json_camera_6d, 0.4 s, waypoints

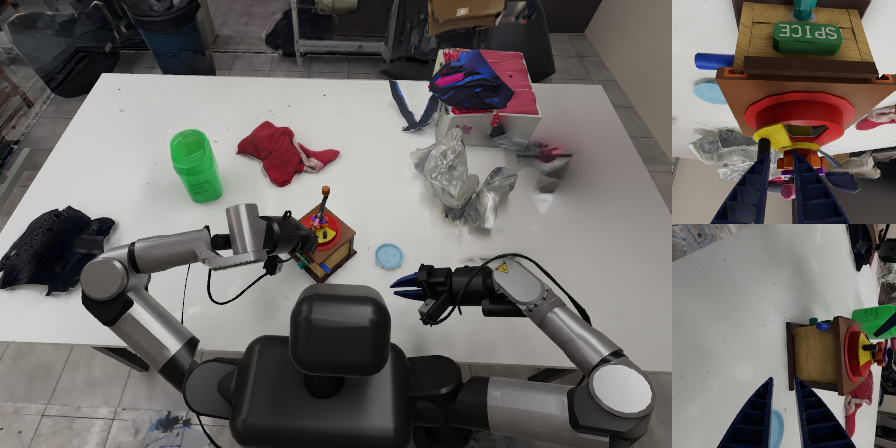R 157 165 963, -78 15 61, -44 -82 -36, 18. L -62 27 1014, 42 1 91, -77 -52 37, 19. Camera 1051, 0 -55 -83
{"right": {"position": [0.157, 0.165, 0.963], "rotation": [-0.443, 0.551, -0.707, -0.441, -0.821, -0.363], "gripper": 0.018}, "left": {"position": [-0.062, 0.027, 1.014], "rotation": [-0.471, 0.856, 0.214, -0.773, -0.518, 0.367], "gripper": 0.019}}

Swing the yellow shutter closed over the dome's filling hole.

{"right": {"position": [0.157, 0.165, 0.963], "rotation": [-0.444, 0.556, -0.703, -0.439, -0.819, -0.370], "gripper": 0.018}, "left": {"position": [-0.054, 0.029, 1.009], "rotation": [-0.416, 0.890, 0.186, -0.834, -0.455, 0.312], "gripper": 0.019}}
